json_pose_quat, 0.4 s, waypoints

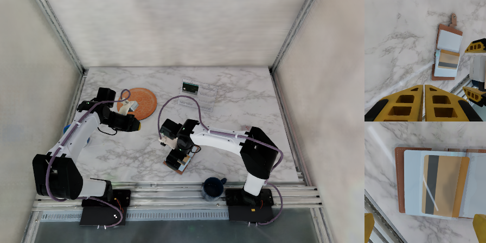R 163 -5 74, -2 15 -99, 85 -51 -9, 92. L 258 168 165, 13 -62 -77, -34 -76 56, 0. Camera -173 -10 954, 51 -1 -86, -1 -100 1
{"right": {"position": [0.163, -0.005, 0.074], "rotation": [0.070, -0.870, -0.488, -0.029], "gripper": 0.092}, "left": {"position": [0.258, 0.168, 0.165], "rotation": [0.318, 0.930, -0.142, 0.119], "gripper": 0.000}}

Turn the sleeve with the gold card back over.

{"right": {"position": [0.175, -0.009, 0.069], "rotation": [0.044, -0.875, -0.481, -0.028], "gripper": 0.093}, "left": {"position": [0.259, 0.168, 0.164], "rotation": [0.316, 0.931, -0.140, 0.119]}}
